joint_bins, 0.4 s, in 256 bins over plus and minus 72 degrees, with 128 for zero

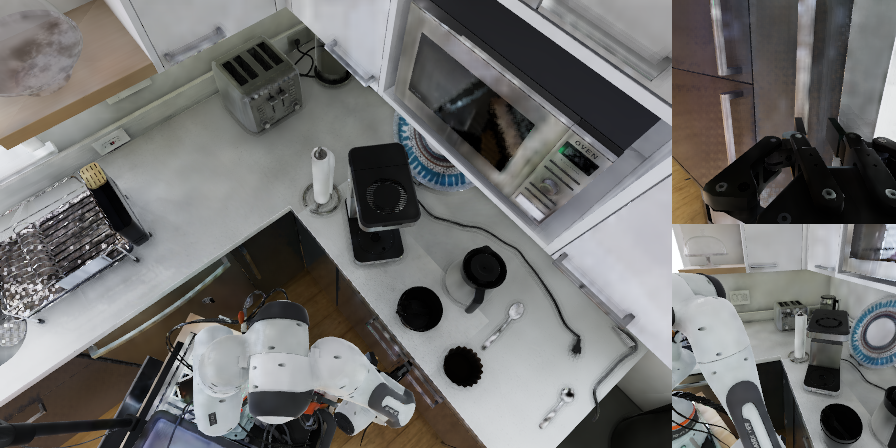R joints -58 21 -12 -142 126 140 -68, 235 -468 144, 64 -39 -66, 56 -34 75, 27. Camera 59 -294 1513, 38 15 -91, 36 -93 0

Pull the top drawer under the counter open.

129 132 128 132 130 128 128 81
